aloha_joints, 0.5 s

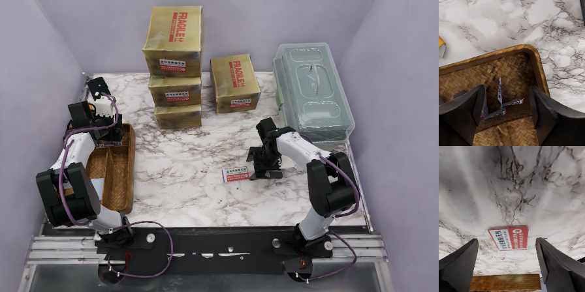R joints 22 99 60 -50 -7 104, 262 -136 31, -4 13 -99, -99 -14 2, 70. L joints 20 88 54 -14 20 19, 373 394 94, 71 -10 -70, -13 -99 1, 54. Camera -133 -19 982, 46 1 -89, 4 -100 1
[0.343, 1.527, 0.951, -0.251, 0.348, 0.335, 0.66, 0.388, 1.726, 1.051, -0.874, -0.129, 1.823, 0.85]

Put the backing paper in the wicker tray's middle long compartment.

[0.343, 1.527, 0.951, -0.251, 0.348, 0.335, 0.66, 0.396, 1.765, 1.013, -0.788, -0.126, 1.777, 0.85]
